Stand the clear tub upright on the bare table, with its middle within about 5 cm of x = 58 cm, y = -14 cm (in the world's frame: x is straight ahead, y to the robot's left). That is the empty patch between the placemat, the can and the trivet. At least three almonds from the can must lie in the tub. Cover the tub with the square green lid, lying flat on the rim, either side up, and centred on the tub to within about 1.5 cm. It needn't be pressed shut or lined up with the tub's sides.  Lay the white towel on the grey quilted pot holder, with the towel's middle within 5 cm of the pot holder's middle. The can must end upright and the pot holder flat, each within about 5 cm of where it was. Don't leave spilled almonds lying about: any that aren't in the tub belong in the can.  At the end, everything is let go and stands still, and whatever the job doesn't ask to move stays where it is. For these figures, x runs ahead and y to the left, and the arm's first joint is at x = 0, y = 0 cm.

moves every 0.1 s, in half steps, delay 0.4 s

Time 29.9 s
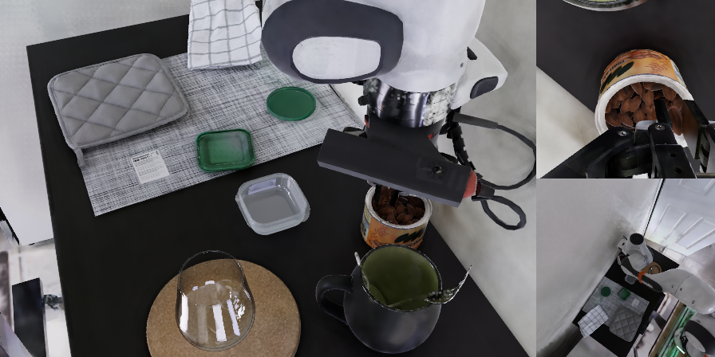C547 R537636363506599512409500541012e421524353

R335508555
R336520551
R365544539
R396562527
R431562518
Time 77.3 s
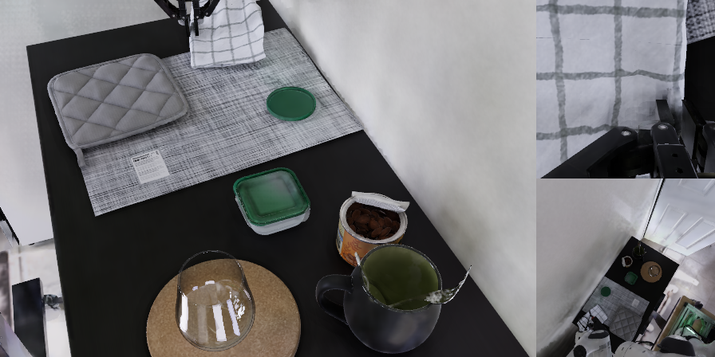C547 R464657487501600500400501491009e411525404

R495484495
R493488494
R491494492
R490498490
R490500490
R493500492
R495500495
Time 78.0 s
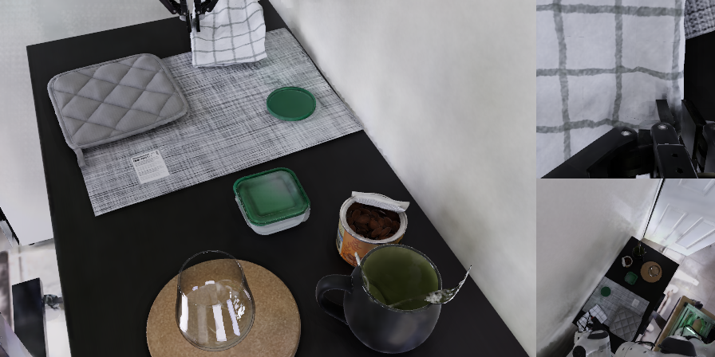C547 R465655488502600501400502492009e411525404

hold
hold
hold
hold
hold
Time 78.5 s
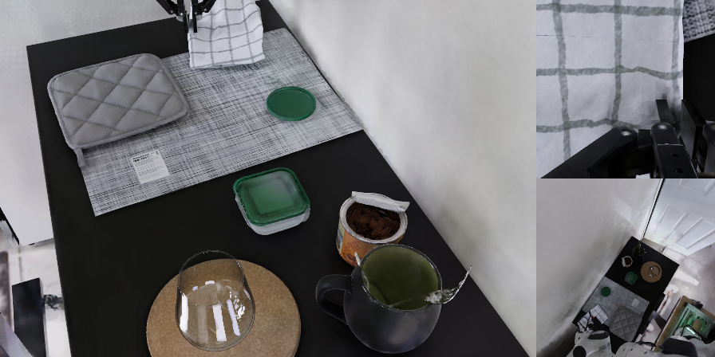C547 R464655487501600500400501491009e410523403

R496478499
R491458496500498500491
R479430481500484500491
R469410465500472500491
R452406435498458500491
R441410410498450498491
R424434386498454498491
R411456371498460498491
R403474367501468496491
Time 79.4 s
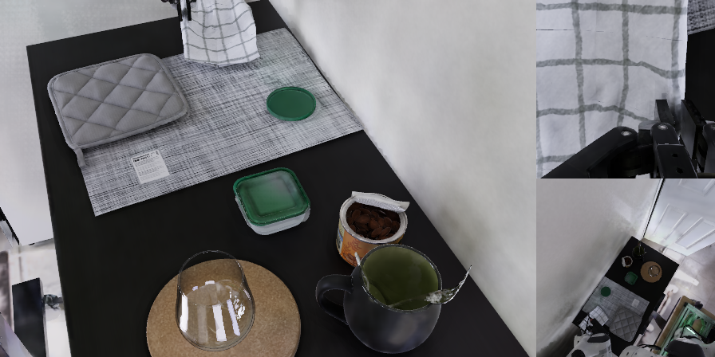C547 R460644484499600500402500479009e406516398

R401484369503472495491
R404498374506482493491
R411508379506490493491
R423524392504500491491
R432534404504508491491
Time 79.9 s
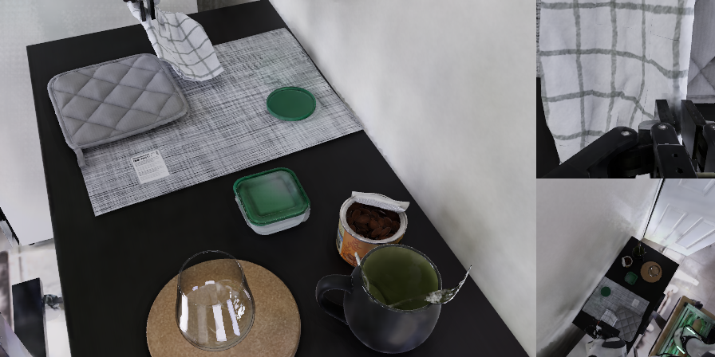C547 R444636463497600498411496455009e394501386

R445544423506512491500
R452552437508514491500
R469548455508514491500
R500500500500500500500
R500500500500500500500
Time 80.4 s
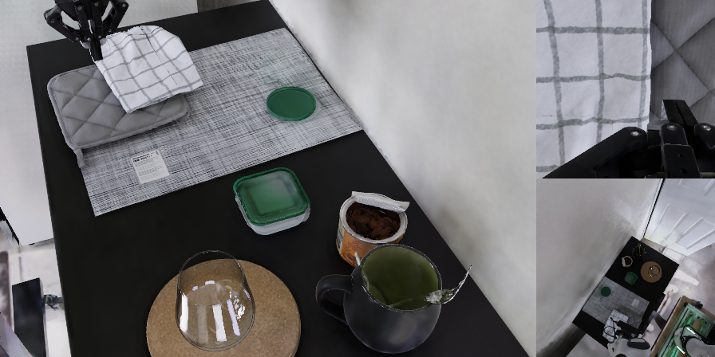C547 R427643441497600497412496452000e382493380

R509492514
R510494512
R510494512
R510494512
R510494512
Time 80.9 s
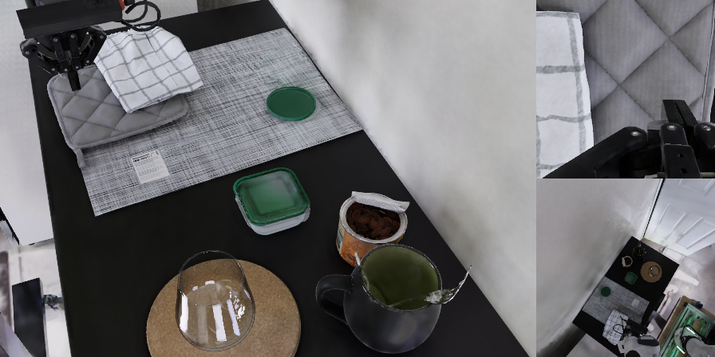C547 R422648434496600496411495455000e381492379

R529486516503498496514
R548476522505494495507
R580462529508490493517
R602452532508488493509
R596454530505488495517
R582460527505490495508
R550476523504494499506
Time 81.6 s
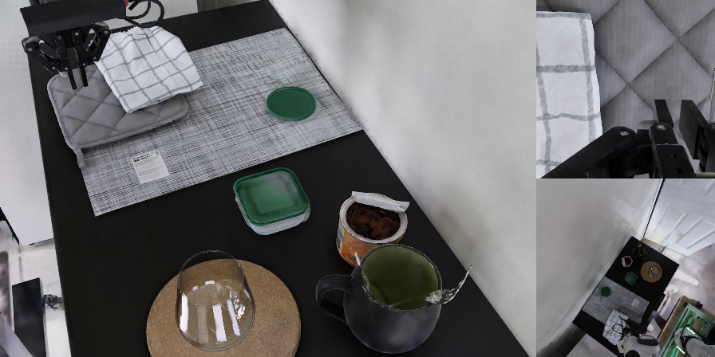C547 R426646435498600498412498453009e381492379

R526488520
R511496517
R507500514
R507500514
R508500512
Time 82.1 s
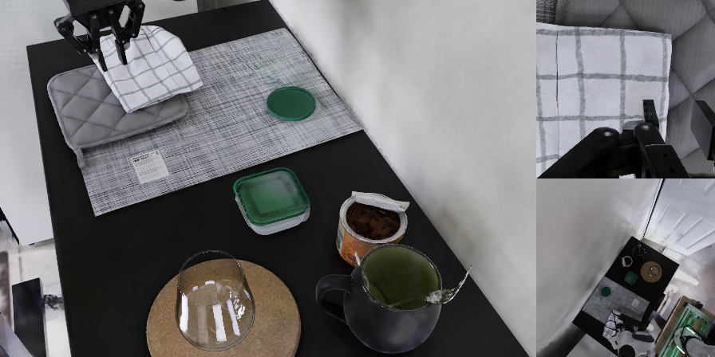C547 R439639437502600500414502449026e381492378

R508502512
R504504509
R503504507
R501504504
hold
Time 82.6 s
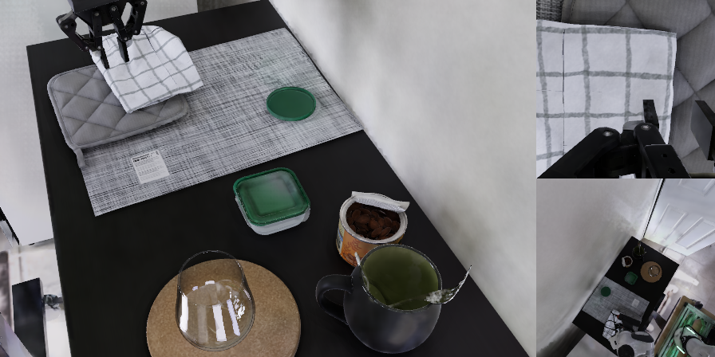C547 R440638438502600501414502448026e382492378

hold
hold
hold
hold
R493518496498498498500
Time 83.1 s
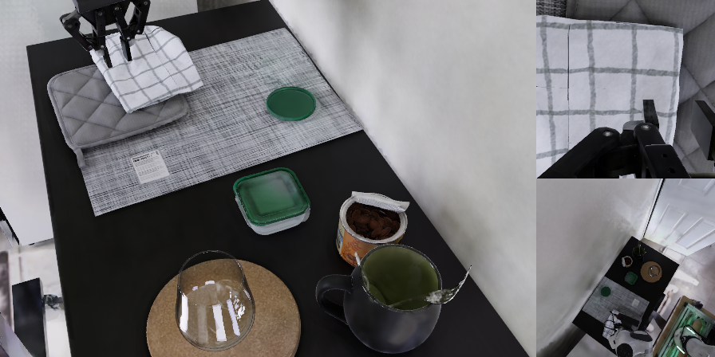C547 R440639439501600501414501448026e384493378

R487540495498496498500
R487560495
R489576496
R492572500
R495564505
R498550510505504497500
R504538511505504497500
R505524513503502495500
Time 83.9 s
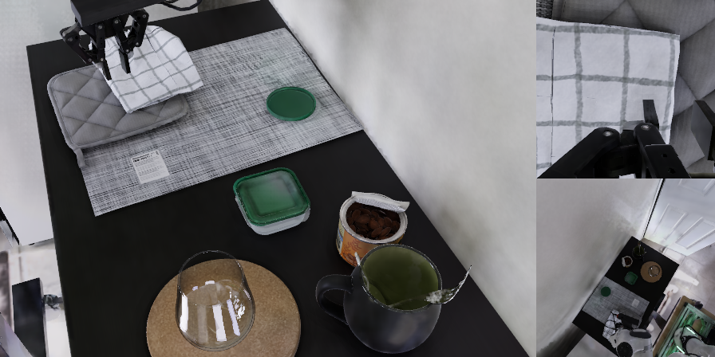C547 R438647437500600499416500445026e389495378

R506514511503502495500
R506508511503502495500
R504504511503504495500
R504504509503504495500
R502506509503502495500
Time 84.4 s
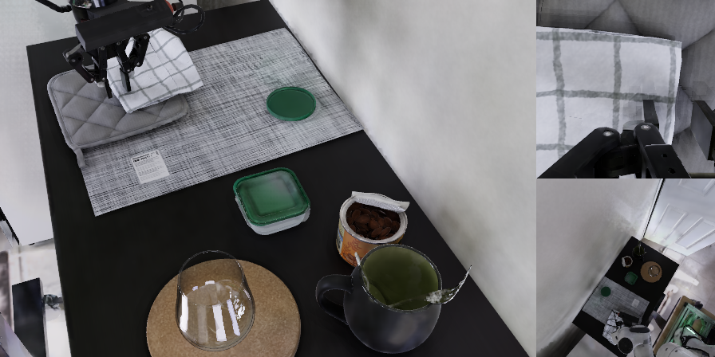C547 R438653437499600500416499446026e395499380

R501506506503502495474
R499504504501502496474
R498502502500502498476
R498502500500500500485
R498500498500500500491
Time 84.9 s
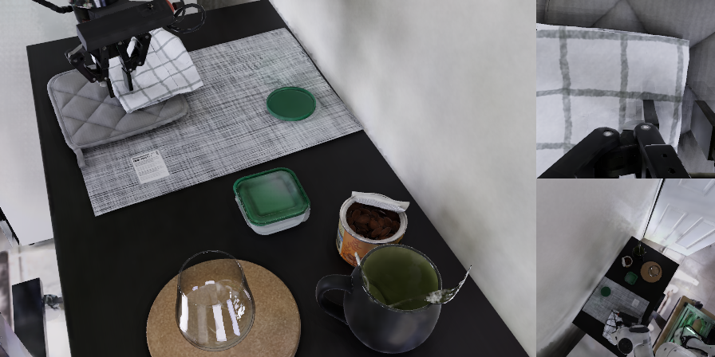C547 R438654439501600501416501446023e396499380

R498500498500500500491
R498500498500500500491
hold
hold
hold
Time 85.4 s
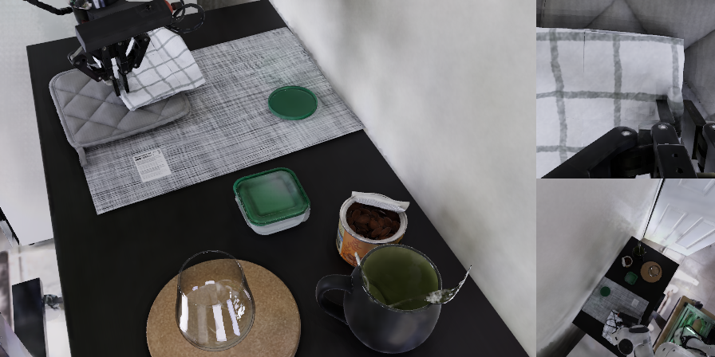C547 R438654439501600501415502447009e396500381

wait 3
R498494498
R498488498
R498484498
R498478498
R498478498
R498480498
R498482498
R498484498
R498484498
R496484497
R497486495
R497490493
R499494494
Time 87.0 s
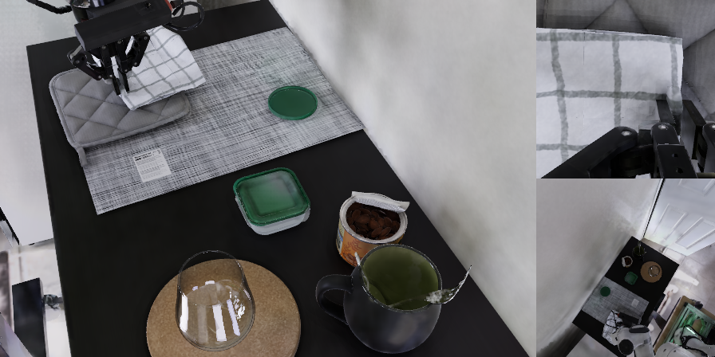C547 R438653439502600501415502447009e395499380

R499498494
hold
hold
hold
hold
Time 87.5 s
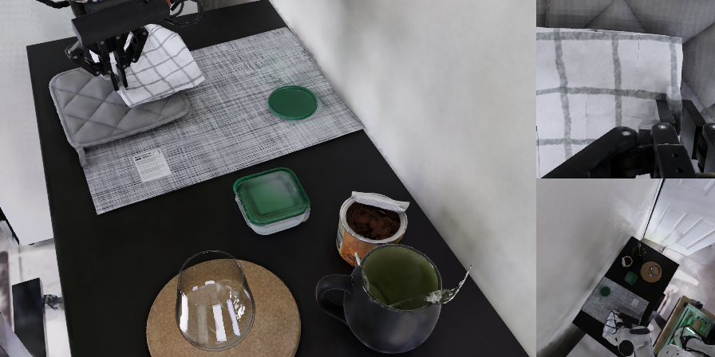C547 R438651439502600501415502447009e393498380

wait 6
R497488493
R493476486
R483468466500504500491
R476464450498506498491
R467470432498510498491
R465478425499512496491
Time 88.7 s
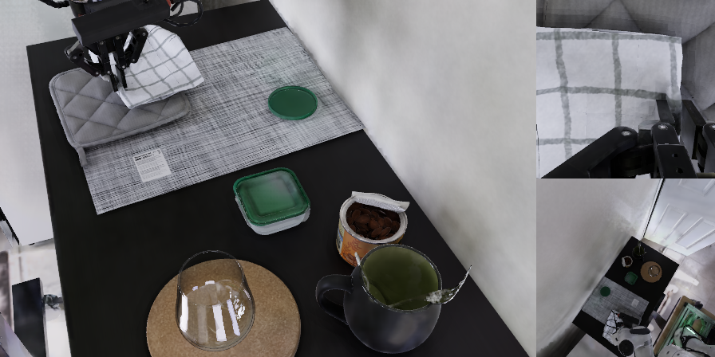C547 R438651438501600501415501447009e392497379

R466490428499512496491
R469500434499512494491
R476510450501508494491
R482520461504508493491
R491522474504506493491
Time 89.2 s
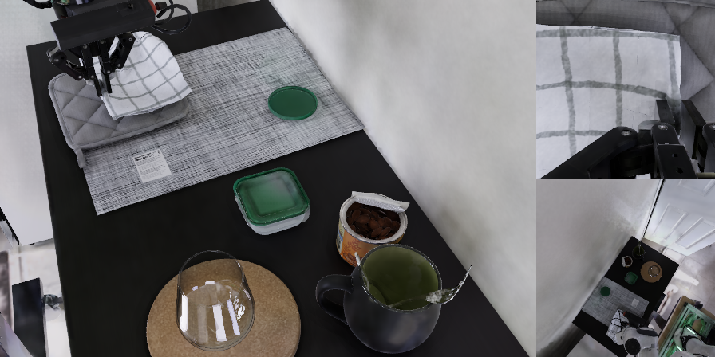C547 R432648428498600500412499453009e385493376

R496522481504506493491
R497516495503506495491
R498512508505504497491
R499508514505504497491
R501506515505502497491
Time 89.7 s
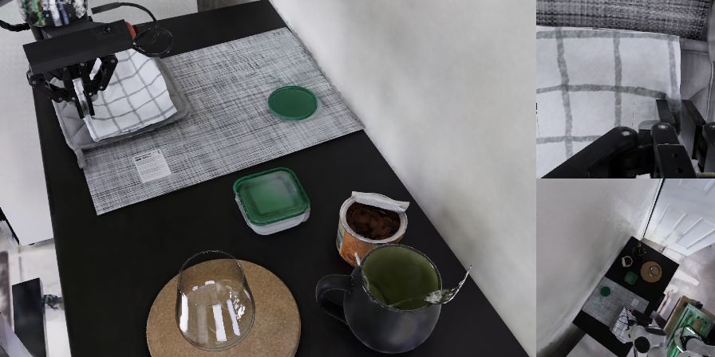C547 R429651418500600499411499455009e383492375

R501506515505502497515
R501504515505502497515
R501504513505502497515
R500504508502502498507
R501502504
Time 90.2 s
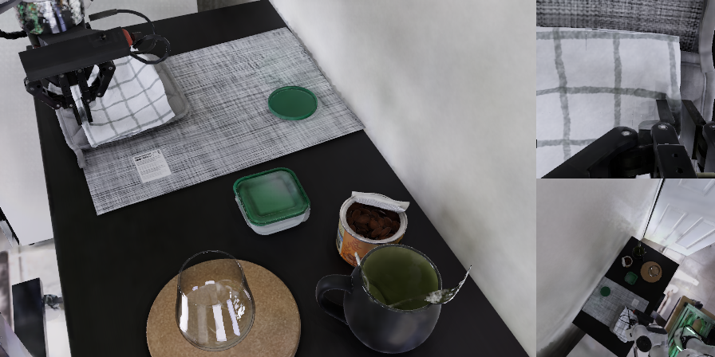C547 R428651418500600499410500456009e383492375

hold
hold
hold
hold
hold
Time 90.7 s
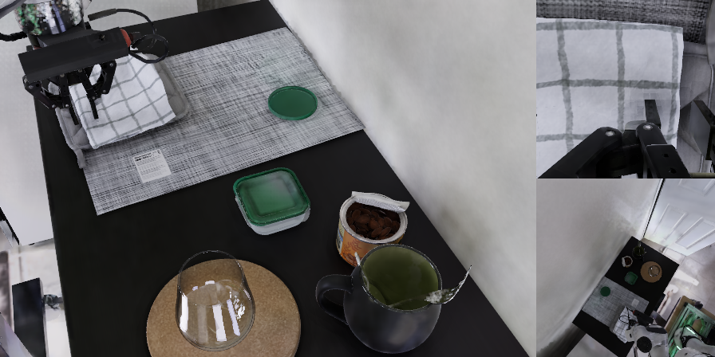C547 R428652419501600501410501457024e384493375

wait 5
R500474498
R500448498
R506398501500500500510
R511356496496496499510
R516326499495494497526e267466521
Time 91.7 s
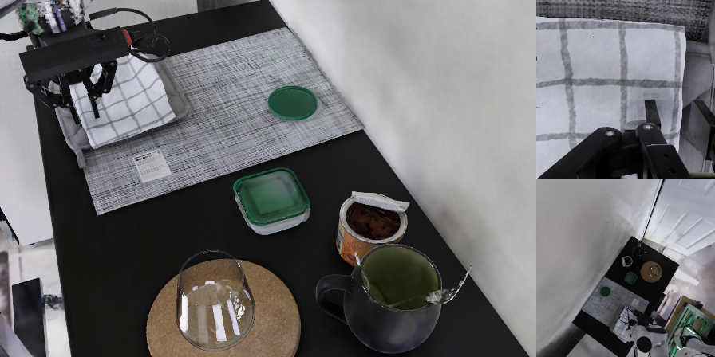C547 R428652420501600501410502457024e381492376

R523308507493494494518
R516336510495494495525
R507374508498494500517
R496430501500496502508
R491470496503496507500
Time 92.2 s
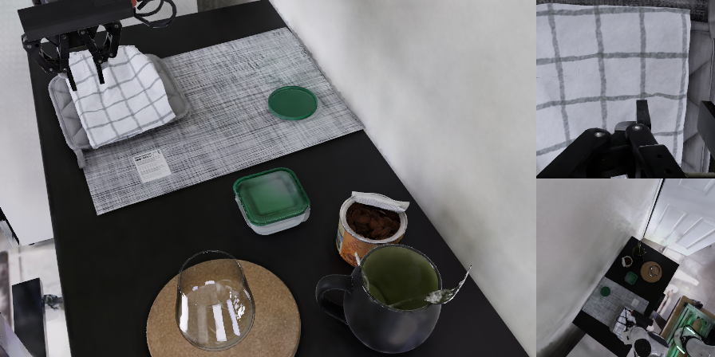C547 R433630423501600502409502459043e362488377

R486494497502496509500
R484502499504496509500
R485502501504496509500
R485502501504496509500
R489500502503498507500
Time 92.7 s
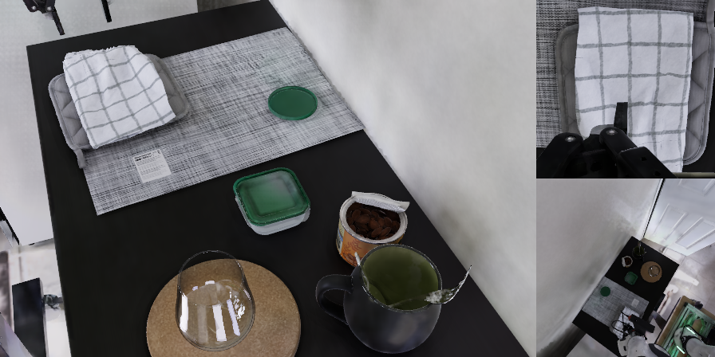C547 R436614424505600499409504458059e344487377

R494500501
hold
hold
hold
hold
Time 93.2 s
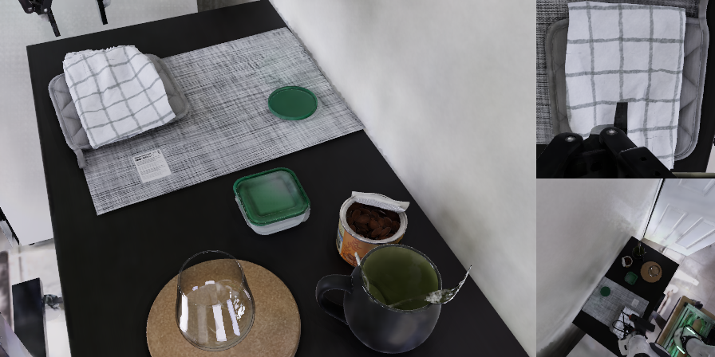C547 R434615424502600501410502457059e344487377

hold
hold
hold
hold
hold
